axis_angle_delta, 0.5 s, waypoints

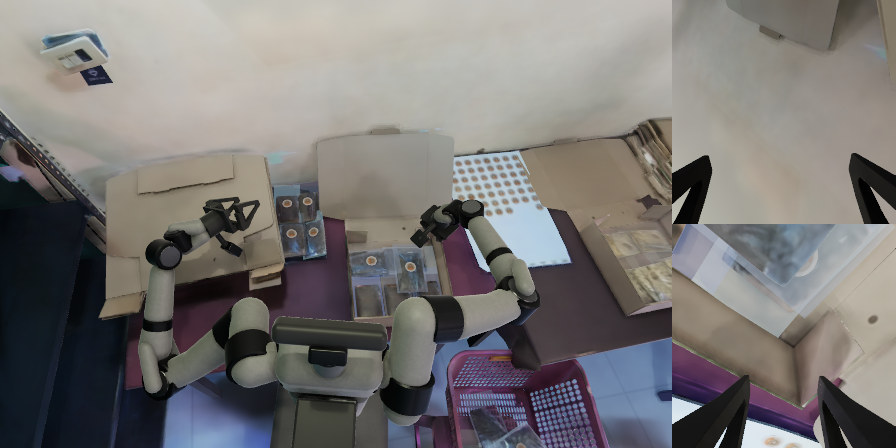R 487 -294 127, 8 -1 -100, 70 71 5, 43. L 401 254 376, 78 -58 -22, 42 75 -52, 89. Camera -181 -17 1263, 51 3 -86, 7 -100 1

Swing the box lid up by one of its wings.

right position: -4.2 -2.3 -0.5; rotation: -0.08 -0.10 0.99 34.5; gripper: 4.4
left position: 16.3 -10.7 -5.5; rotation: 0.80 0.41 0.44 17.6; gripper: 9.0
